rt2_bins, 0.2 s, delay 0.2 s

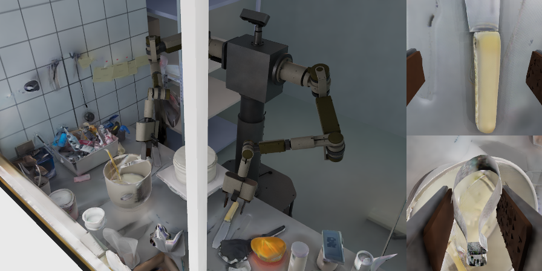R 713 -98 279, 38 22 -90, 86 27 43, 31. L 540 303 82, 20 -4 -98, 27 -96 10, 77. Camera 1584 1051 1366, -61 -55 -56, -67 74 0

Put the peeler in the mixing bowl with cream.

0 128 127 127 128 128 128 255 128 128 128 128 128 128 26
